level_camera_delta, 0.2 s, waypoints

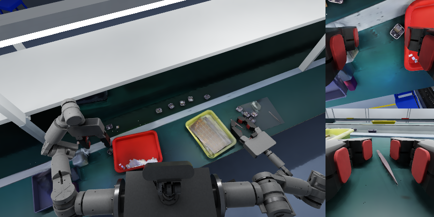R 507 1271 690, -49 13 86, 87 0 49, 30. L -435 1171 472, 0 100 -3, 100 0 2, 106. Camera 1293, -2 85 53, 100 2 0

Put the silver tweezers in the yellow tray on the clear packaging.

R500500500499499499470 L501499502
